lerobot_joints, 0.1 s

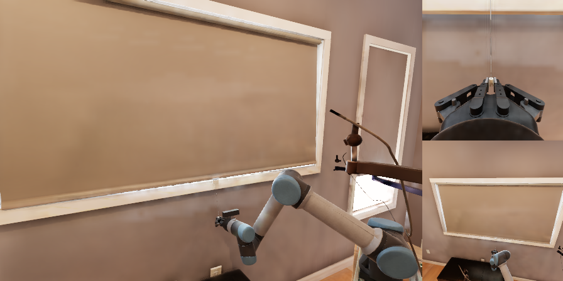R joints -170 -27 92 -230 -126 9, 755 119 71, 87 -45 -21, -46 -89 0, 11. Camera 71 1122 698, 59 -79 -13, -80 -60 1
{"j1.pos": -170.1, "j2.pos": -26.9, "j3.pos": 91.5, "j4.pos": -229.8, "j5.pos": -126.4, "j6.pos": 9.0, "grip.pos": 13}

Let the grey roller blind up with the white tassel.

{"j1.pos": -170.5, "j2.pos": -39.1, "j3.pos": 94.7, "j4.pos": -221.1, "j5.pos": -125.8, "j6.pos": 8.8, "grip.pos": 0}
